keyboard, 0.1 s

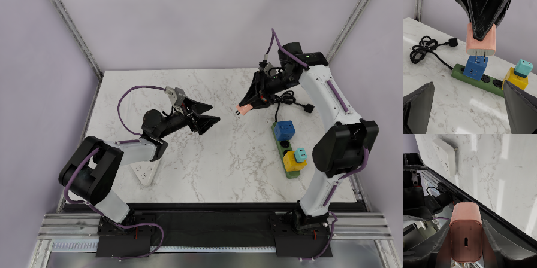R 134 611 468, -74 66 12, 66 75 -4, 27. L 17 615 439, 89 -21 40, 33 -30 -90, 69. Camera 855, -2 87 50, 100 3 0

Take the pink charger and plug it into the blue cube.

R> d8 f2 w1 i1 l2 x27 L> r1
